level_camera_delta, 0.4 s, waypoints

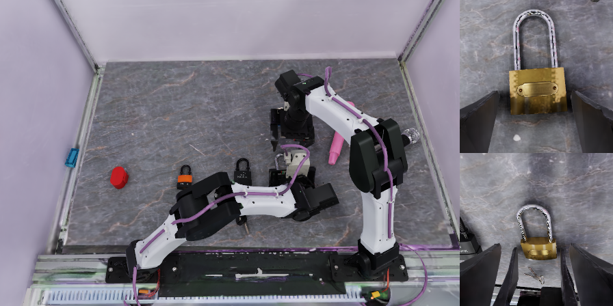R 144 908 506, -10 99 8, 99 10 -1, 73. L 141 959 414, -6 53 84, 100 3 6, 76. Camera 979, -3 88 47, 100 3 0

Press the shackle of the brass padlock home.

R500500500500500500502 L501500502501499500499
